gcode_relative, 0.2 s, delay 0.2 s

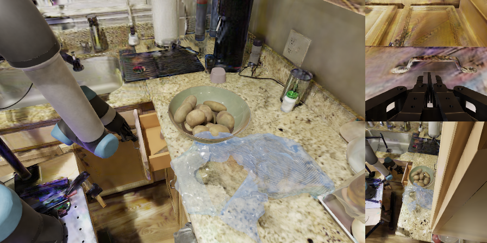R 378 272 -81, 44 -12 -89, 23 97 -1, 1. Camera 259 -353 606, 36 62 -70, 86 -50 0

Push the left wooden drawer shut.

G91 G1 X9.5 Y-1.2 Z-0.9 A-0.7 B-2.5 C0.0 S0.1
